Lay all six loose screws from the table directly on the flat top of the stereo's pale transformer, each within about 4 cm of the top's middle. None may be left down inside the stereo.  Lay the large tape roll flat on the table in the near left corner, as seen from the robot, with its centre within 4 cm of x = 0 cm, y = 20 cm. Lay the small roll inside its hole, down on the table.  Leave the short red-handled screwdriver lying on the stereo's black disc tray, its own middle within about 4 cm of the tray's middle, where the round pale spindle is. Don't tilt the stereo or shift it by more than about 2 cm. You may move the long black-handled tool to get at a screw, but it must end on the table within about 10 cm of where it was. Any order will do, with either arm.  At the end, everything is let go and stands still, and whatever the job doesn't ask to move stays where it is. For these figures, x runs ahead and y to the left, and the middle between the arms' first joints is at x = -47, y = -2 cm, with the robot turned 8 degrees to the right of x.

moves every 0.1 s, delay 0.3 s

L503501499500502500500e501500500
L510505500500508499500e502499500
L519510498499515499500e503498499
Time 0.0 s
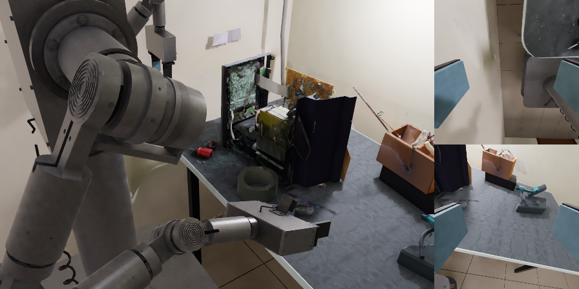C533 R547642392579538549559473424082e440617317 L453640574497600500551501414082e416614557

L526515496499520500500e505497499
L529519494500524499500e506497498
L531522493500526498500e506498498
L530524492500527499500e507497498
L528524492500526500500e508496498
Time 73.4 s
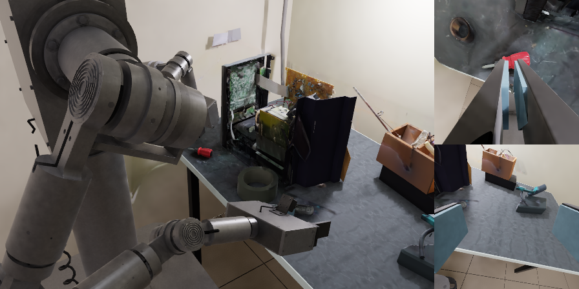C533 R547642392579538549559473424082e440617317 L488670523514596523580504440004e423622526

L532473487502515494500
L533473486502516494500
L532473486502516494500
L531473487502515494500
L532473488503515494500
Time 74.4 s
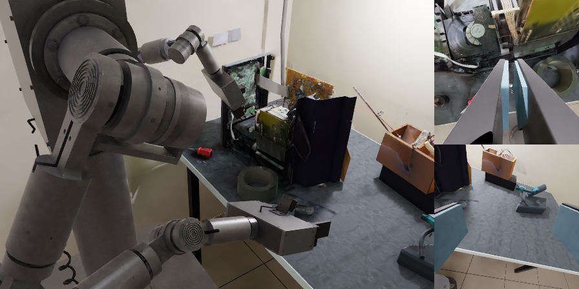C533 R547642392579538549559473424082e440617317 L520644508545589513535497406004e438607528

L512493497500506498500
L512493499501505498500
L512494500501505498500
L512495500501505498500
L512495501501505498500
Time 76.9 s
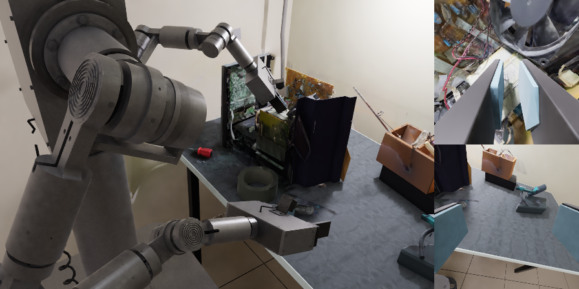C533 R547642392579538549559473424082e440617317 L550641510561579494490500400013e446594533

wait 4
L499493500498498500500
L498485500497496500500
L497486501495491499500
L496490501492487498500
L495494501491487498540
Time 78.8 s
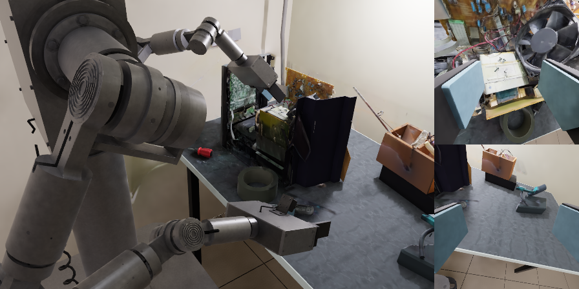C533 R547642392579538549559473424082e440617317 L545633511567574502541465416051e442602530

L495497500490486498500
L495497500491487499500e499501501
L496497500491487499500e501498504
L496497502492486498500
L495497501491486498500
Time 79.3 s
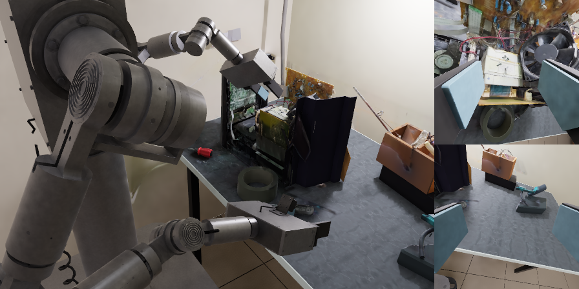C533 R547642392579538549559473424082e440617317 L543631512568573507560451437051e440605528

L495498500490487499500
L495497500491487499500e501499502
L496497500492488498500e501497506
L497497502494490498500
L498498501497495499500
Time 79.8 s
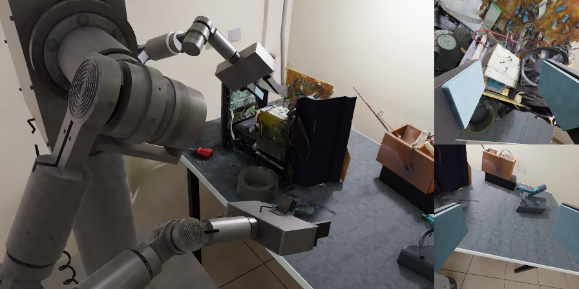C533 R547642392579538549559473424082e440617317 L540630513567574512572440465051e440606525

hold
hold
hold
L491508501497496502500e497505498
L467529505489486507500e486518494
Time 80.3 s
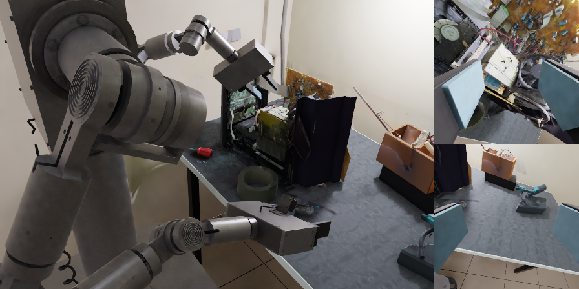C533 R547642392579538549559473424082e440617317 L539628513567573514574437478051e439606525

L439550508480475513500e473531489
L418560509477467517500e464537485
L410557506479465518500e460536483
L419546502484470516500e464529484
L447527500490481510500e475518490
L480510499496494503500e490507496
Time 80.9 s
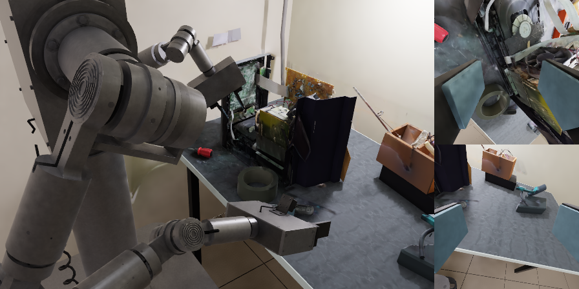C533 R547642392579538549559473424082e440617317 L510649517542590514584456530051e429618521

L497502499
hold
hold
hold
L501507503498496501500e500500501
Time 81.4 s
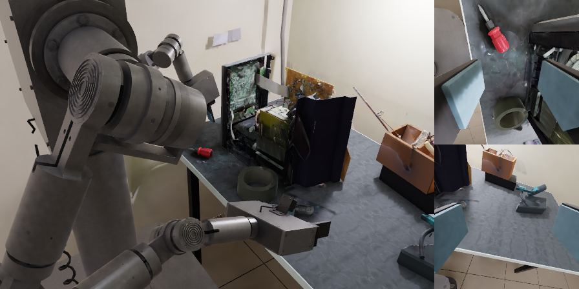C533 R547642392579538549559473424082e440617317 L491659518527596511579471554051e419625518

L502525508492487504500e500500506
L500542513486477506500e498500510
L497549515483471507500e497501511
L496544512483473506500e497500510
L496528508489482504500e498500507
L498510504496493501500e499500502
hold
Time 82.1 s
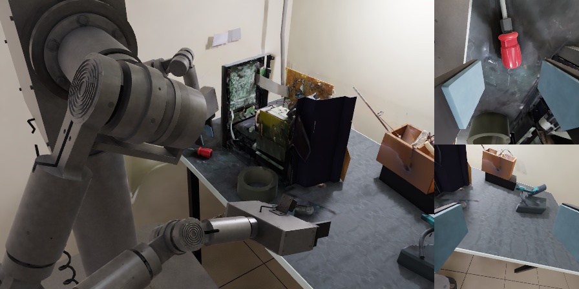C533 R547642392579538549559473424082e440617317 L491678522517599496556494583051e418625521

hold
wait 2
L500505500500499500500
L500509500500497500500
L499510500
L499510499
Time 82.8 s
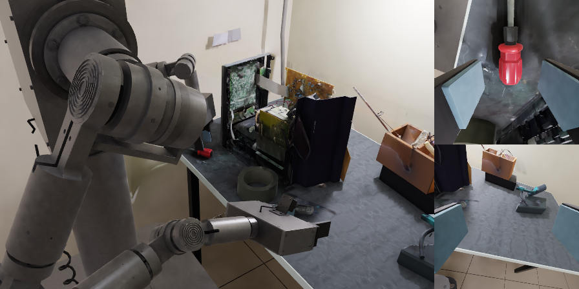C533 R547642392579538549559473424082e440617317 L490683524516598492546500589051e418625522

L499510500
L500511500500499500500e500500493
L500511500e500500492
L499510499
L499506500500500501466
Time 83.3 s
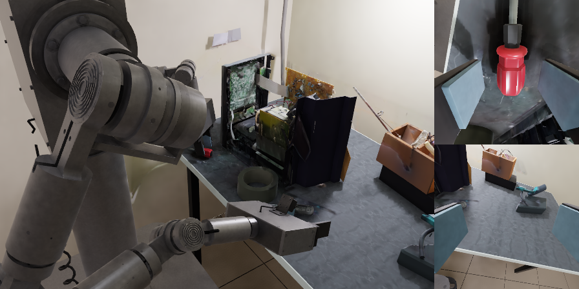C533 R547642392579538549559473424082e440617317 L490688524516598492543500590051e417626522

L500501500500500501466
L500500500500500500482
L500500500500500500492
L500500500500500500493
L500500500500500500493
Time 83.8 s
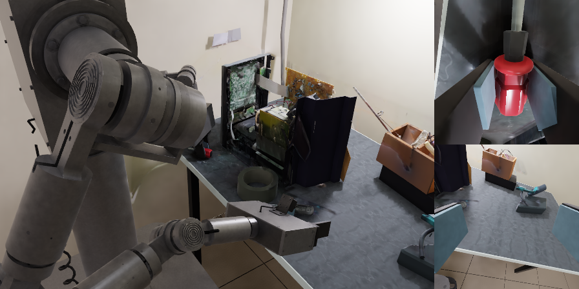C533 R547642392579538549559473424082e440617317 L490692524515599492543501590026e417626520

hold
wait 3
L500488500
L500477501
L505465494501504498490
L507456487501508497490
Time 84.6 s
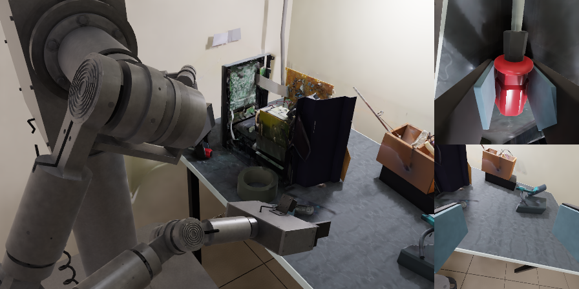C533 R547642392579538549559473424082e440617317 L489691524515599492543501590026e417626520

L510454481502512495490
L512455477503515495490
L513455476502516495490
L513455476502516494490e517487506
L512455476503516494490e519485509
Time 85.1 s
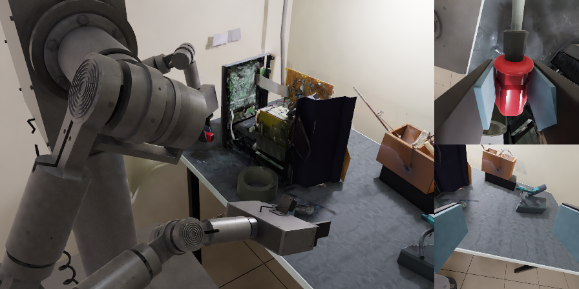C533 R547642392579538549559473424082e440617317 L492670518518598492556496583026e421623518

L512455478503516495490
L513455477503516495490
L513455477503516494490
L512454477503516495490
L512454477503515495490
